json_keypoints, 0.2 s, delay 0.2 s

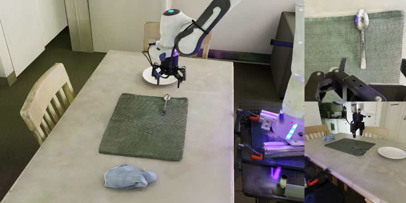R 524 -105 118, 1 -3 -100, -100 3 -1, 88. Camera 349 1113 892, 16 -80 -57, -98 -21 1
{"arm": {"points": [522.7, -100.7, 238.3, 578.0, -106.2, 118.9, 469.9, -103.3, 117.7]}}

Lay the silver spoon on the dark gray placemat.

{"arm": {"points": [538.0, -120.6, 235.7, 591.8, -119.7, 115.7, 484.1, -121.2, 115.7]}}
